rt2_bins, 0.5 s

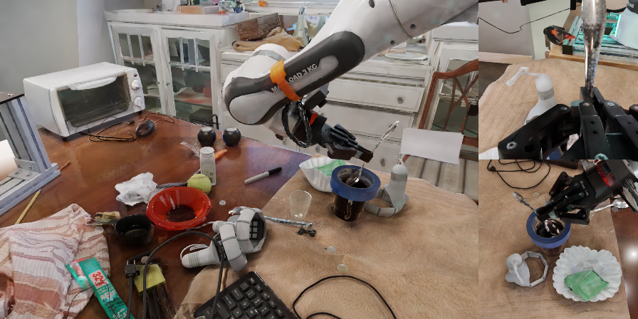R 468 -126 176, -89 -25 -37, -26 96 -1, 7. Camera 385 523 511, 47 -73 -50, -85 -53 -1

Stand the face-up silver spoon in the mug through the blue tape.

0 129 128 111 128 129 129 255
